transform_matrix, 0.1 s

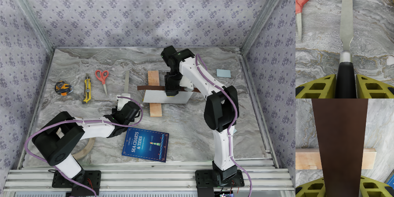R 376 -99 126, 2 13 -99, -100 -3 -2, 22. L 322 114 57, 77 3 -64, 0 -100 -5, 21. Camera -144 3 971, 49 0 -87, 0 -100 0
right matrix: 0.030 -0.999 0.018 0.376 -0.992 -0.027 0.126 -0.099 -0.126 -0.022 -0.992 0.126; gripper: 0.022
left matrix: 0.637 -0.005 0.771 0.322 -0.043 -0.999 0.029 0.114 0.770 -0.052 -0.636 0.057; gripper: 0.021

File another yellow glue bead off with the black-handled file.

right matrix: 0.036 -0.999 -0.001 0.375 -0.993 -0.035 0.110 -0.098 -0.110 -0.003 -0.994 0.122; gripper: 0.000
left matrix: 0.629 -0.049 0.776 0.334 -0.037 -0.999 -0.033 0.110 0.776 -0.008 -0.630 0.073; gripper: 0.000
